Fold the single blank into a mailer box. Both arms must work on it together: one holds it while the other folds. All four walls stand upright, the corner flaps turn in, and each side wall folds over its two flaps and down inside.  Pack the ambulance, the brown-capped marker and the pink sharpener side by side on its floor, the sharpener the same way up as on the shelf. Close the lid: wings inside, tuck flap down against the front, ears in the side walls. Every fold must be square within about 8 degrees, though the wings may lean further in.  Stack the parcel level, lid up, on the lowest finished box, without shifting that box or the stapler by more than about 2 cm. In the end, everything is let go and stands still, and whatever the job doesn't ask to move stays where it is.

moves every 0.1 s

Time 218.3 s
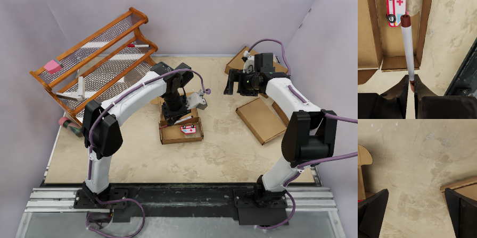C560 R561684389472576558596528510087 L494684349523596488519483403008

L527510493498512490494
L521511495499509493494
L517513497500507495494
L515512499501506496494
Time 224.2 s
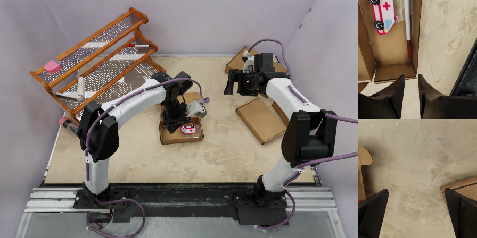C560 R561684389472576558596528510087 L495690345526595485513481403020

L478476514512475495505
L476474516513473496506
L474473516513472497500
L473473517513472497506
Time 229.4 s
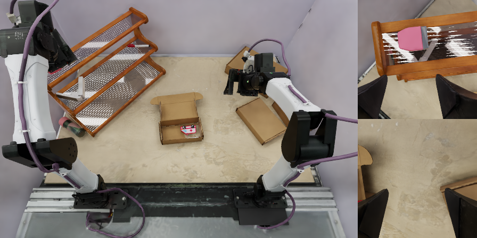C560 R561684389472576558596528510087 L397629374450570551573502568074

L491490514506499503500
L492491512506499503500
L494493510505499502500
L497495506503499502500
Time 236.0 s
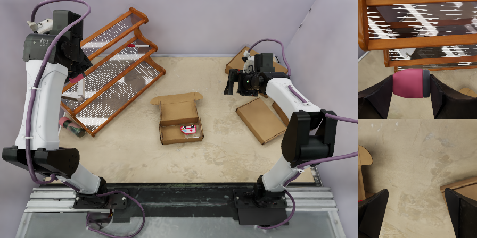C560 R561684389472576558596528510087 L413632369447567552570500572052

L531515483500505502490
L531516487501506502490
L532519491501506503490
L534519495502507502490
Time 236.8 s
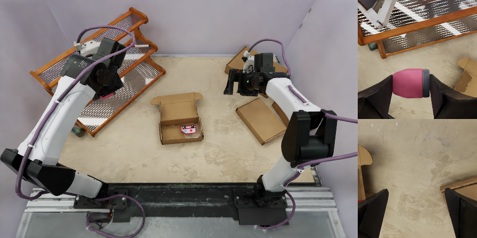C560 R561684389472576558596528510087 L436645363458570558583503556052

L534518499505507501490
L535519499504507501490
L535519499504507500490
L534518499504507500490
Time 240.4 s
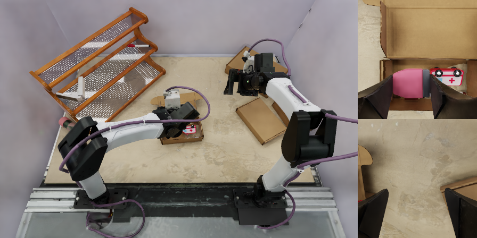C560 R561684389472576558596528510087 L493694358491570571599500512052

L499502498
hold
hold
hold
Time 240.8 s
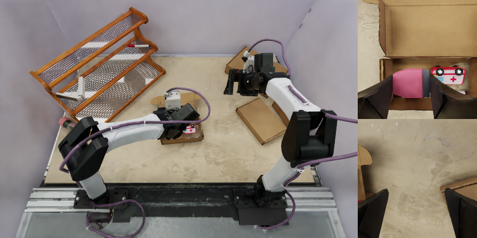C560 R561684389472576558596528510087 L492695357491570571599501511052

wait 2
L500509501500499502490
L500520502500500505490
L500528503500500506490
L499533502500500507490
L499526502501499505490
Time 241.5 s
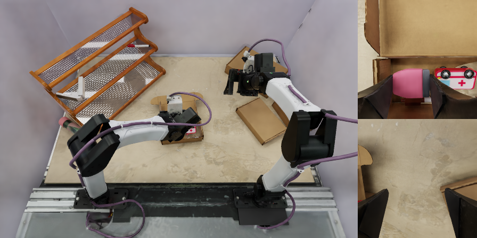C560 R561684389472576558596528510087 L492704357488571569599507511052

L501518503502499502490
L501514504
L501514504
L500510503
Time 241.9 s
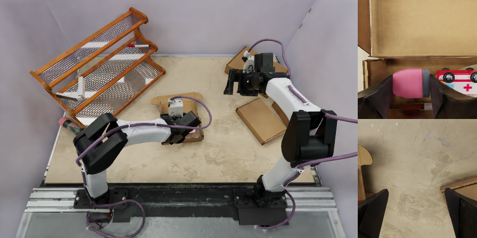C560 R561684389472576558596528510087 L493709357487571570599508511052

L500506503
L499501503
L499499503
L498500502502499501514
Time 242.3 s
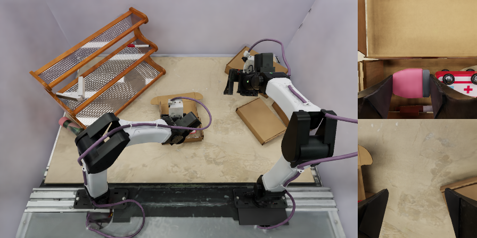C560 R561684389472576558596528510087 L493710358488570570599507511053

L498500502502499501506
L498500501
hold
hold
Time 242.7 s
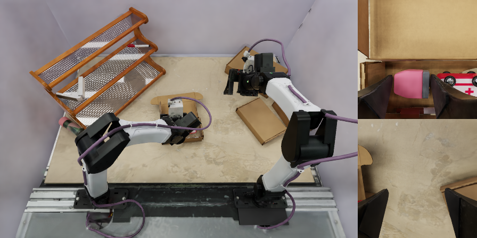C560 R561684389472576558596528510087 L493709358487569571599507512058

hold
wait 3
L500490500
L500479500
L503478497493500499491
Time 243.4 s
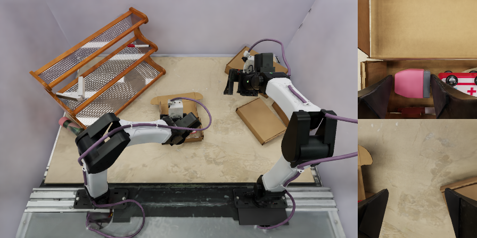C560 R561684389472576558596528510087 L492709358485569571599509511057

L507476495487500496491
L511478493481499493484
L510485490476499492487
L507492486473498492479
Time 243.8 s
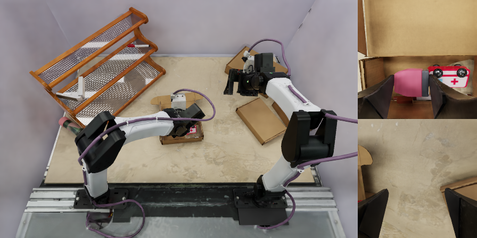C560 R561684389472576558596528510087 L496703358490578562599506510053

L506498483470498493479
L506503479469499493469
L507502479468499493469
L509502479468499493460
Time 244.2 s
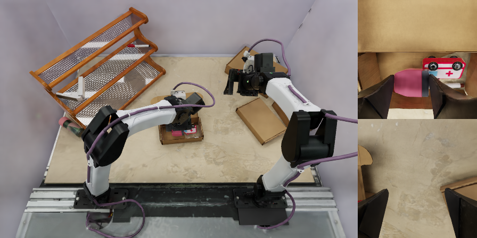C560 R561684389472576558596528510087 L498704356492589544599504510053

L511502480468499494460
L512505479468499494460
L511506478468499495490
L506505480475499496490
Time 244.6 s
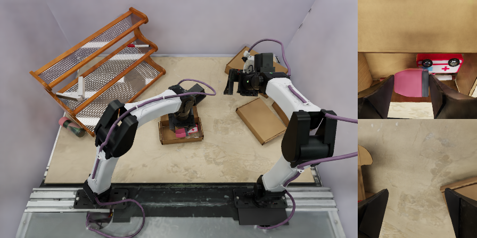C560 R561684389472576558596528510087 L503706354497598519599501511053

L502503482481500497490
L499509483487500498490
L498515486490500499490
L498520488492500500490
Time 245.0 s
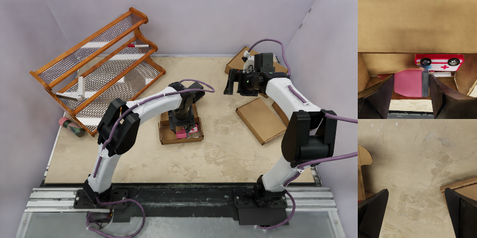C560 R561684389472576558596528510087 L503706353498599512599500512053

L497524489492500500490
L498525490493500500490
L499523490494500500490
L501519491496500500490
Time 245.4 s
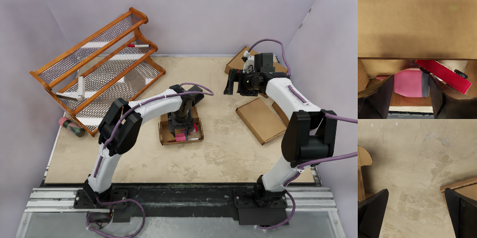C560 R561684389472576558596528510087 L502710350498600508599501511053

L502512490497500499490
L502512487497500499490
L502512485496500499490
L502512482496500500490
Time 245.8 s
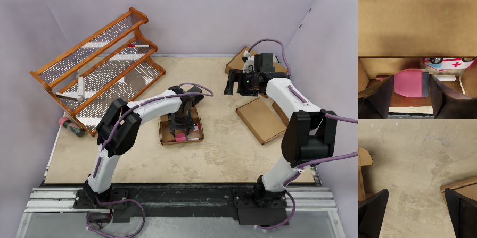C560 R561684389472576558596528510087 L502710350498599510599500511053

L502512482495500500490
L502512483494499500490
L502513483493499500490
L501513483492499500490
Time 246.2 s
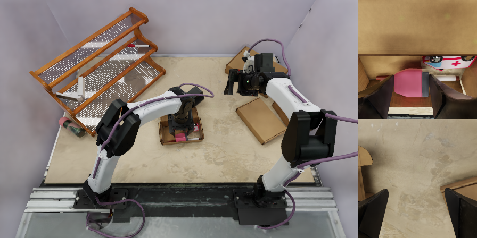C560 R561684389472576558596528510087 L503710350498599512599501510053

L502513483492499500490
L502513483492499500490
L502513483492499500490
L502512483492499500490
L502513483492499500490
L502513483492499500490
L501508488495499500490
L500503493498499500490
L499499498500498501490
L498494503502498501490
L494489507508498501490
L491483510514498501490
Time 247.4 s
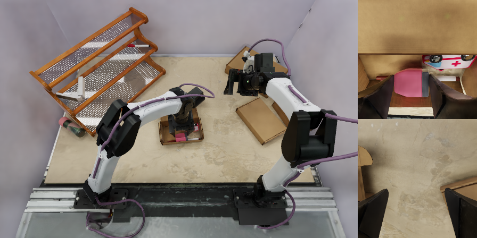C560 R561684389472576558596528510087 L502710350497599515599501510052

L485481512521498502490
L481479514526498503490
L480481515529498502490
L482484517530499501490
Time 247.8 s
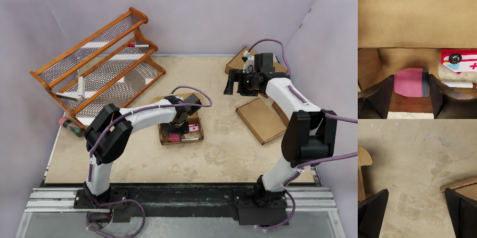C560 R561684389472576558596528510087 L495709351490593534599507510053

L489489518526499499490
L494493518522499499490
L499500516514499499490
L501504511509499499490
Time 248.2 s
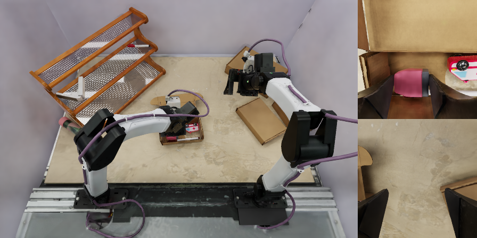C560 R561684389472576558596528510087 L492709354489585551599506511053

L501505508505499499490
L501505506
L500504504
L500504501
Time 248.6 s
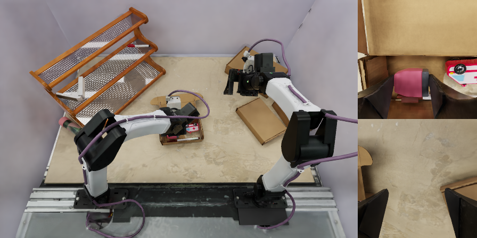C560 R561684389472576558596528510087 L493709355489583554599505512053

L500504498
L500504495
L500504493
L500504492
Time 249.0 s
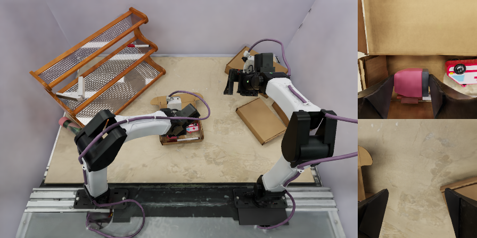C560 R561684389472576558596528510087 L493709355489582556599506512053

L500504490497500499490
L500504488496500498490
L501504486496500498490
L500504486495500498490
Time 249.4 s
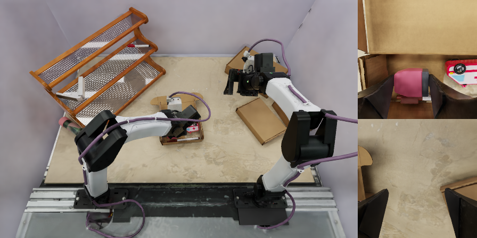C560 R561684389472576558596528510087 L493709355488581558599506512053

L500504487495500498490
L500504487494500497490
L500504487494500497490
L500504487494500497490
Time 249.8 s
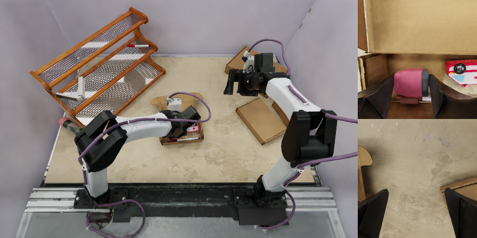C560 R561684389472576558596528510087 L493709355488580558599506512053

L500504487494500498490
L500504488494500498490
L500504489494501499490
L500504489494501499490
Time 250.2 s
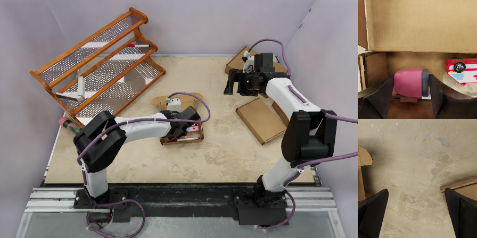C560 R561684389472576558596528510087 L493709354489581558599504513053

L500504491495501500490
L500503493496501500490
L499503495497501501490
L499503495497501501490
L499503496
L499503496
L499502498
L499500499
L498500502
L498501504
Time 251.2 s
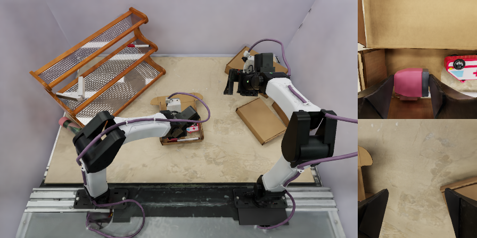C560 R561684389472576558596528510087 L493709353490582556599503513053

L498501506
L498502508
L498503508
L498505508
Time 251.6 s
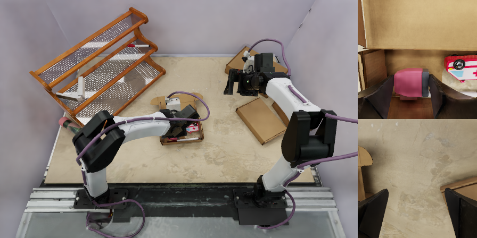C560 R561684389472576558596528510087 L493709353491583554599503513053

L498505508
L497505507
L498505507
L498505507
L498505507
L497505507
L498505507
L497505507
L498505507
L497505507
L498504505
L499503503500500501490
L499502502
L499501500500500500490
R494499494501492497500 L500501500500500500514
R489498488501485495500 L500501500500500500511
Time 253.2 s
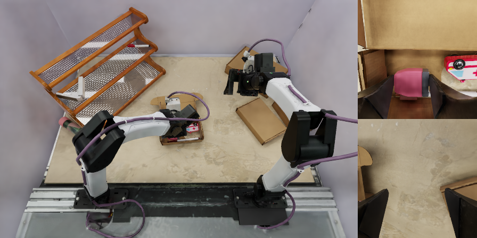C560 R561685389471577558596527512087 L493710352491584553599502512058

R484498482501478493493 L500501501500500500510
R481496478501474492493 L500496507503499501500
R479494475501471492491 L502492514506499500500
R479491475502470492500 L502492515507499500500
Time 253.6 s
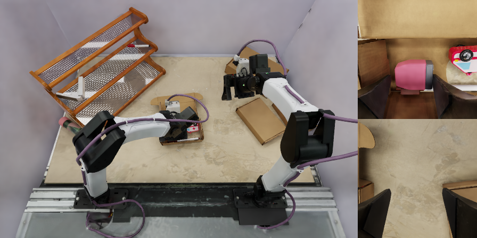C560 R557686384466580550593520531078 L493712349492587549599503511063

R480487475503470492493 L502481514506499500500
R480485476504470492500 L503471514506499500500
R480484478504470492493 L503458514505499500500
R480483478504470492500 L500450511504499500500
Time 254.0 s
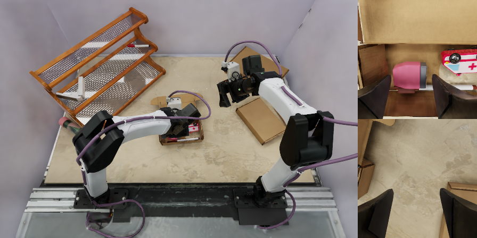C560 R552686379461582542584513552072 L494708352492586551599502512063

R480485479503471493493 L490446512505499499500
R481486478503472493500 L482444514507500498500
R486488482502478495500 L480455512507500499500
R487489483502480496500 L474459518509500497509
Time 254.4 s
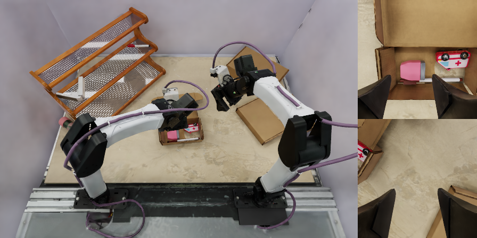C560 R547685373459585532568506573066 L492693354495583555599498513064

R488489485502481496500 L471464521511501496509
R487489485502480496500 L469465523513501495507
R482490483503479496494 L468468528513502493506
R479493482503479496494 L472471532512503491506
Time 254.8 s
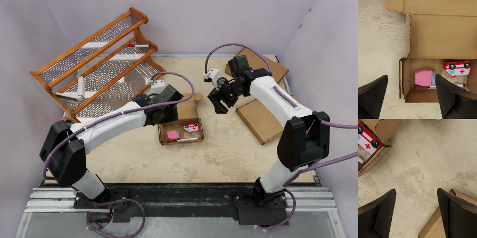C560 R543685371458587527557502582064 L483685359496579561599494514073

R480495481502481496495 L477476533510504491500
R479497481503481495500 L479483535506505490506
R479500481503481494500 L482487537503506489505
R480502482504482494500 L483490537501506489500
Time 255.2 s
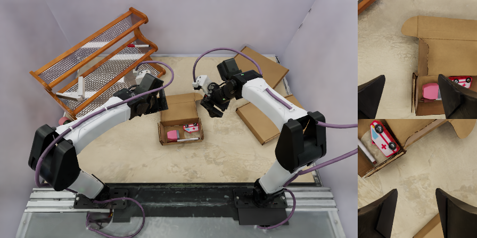C560 R534685366457588520539498592060 L471681370501577564598485516081

R480505481503482493500 L483490539500507489505
R482509481503482493500 L486490541500508489505
R483511482503483492500 L489489543500508488500
R481514481503482492495 L496489532502508491500
